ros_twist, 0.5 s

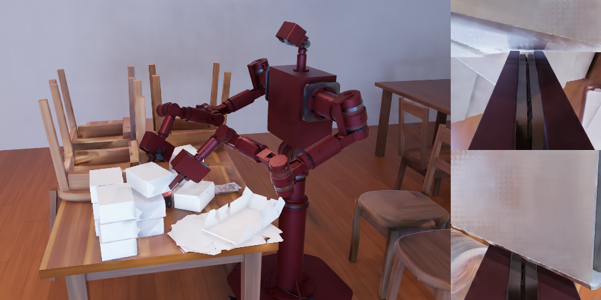R 667 -39 193, 52 41 -75, 73 24 64, 0. L 605 137 185, 68 -11 -72, -72 -27 -64, 0. Camera 949 1677 903, -32 -88 -34, -94 34 0

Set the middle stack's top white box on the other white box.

right_twist: {linear: {x: -0.034, y: 0.024, z: 0.018}, angular: {x: 0.01, y: -0.01, z: -0.10}}
right_gripper: {position: 0.000}
left_twist: {linear: {x: -0.017, y: 0.030, z: 0.015}, angular: {x: 0.01, y: 0.00, z: -0.11}}
left_gripper: {position: 0.000}
